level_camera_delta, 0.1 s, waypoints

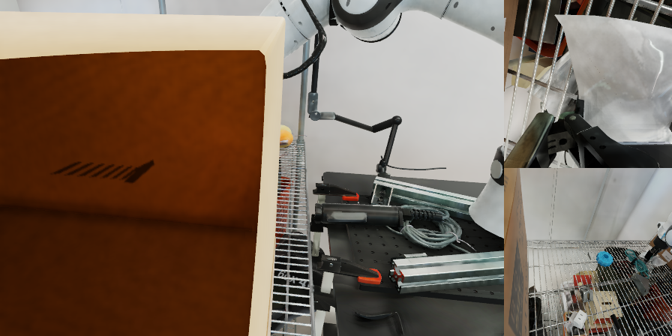R -191 457 877, 2 98 22, 20 21 -96, 74. Camera 482, 0 45 89, 100 0 0

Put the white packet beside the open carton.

R499502497498500500461
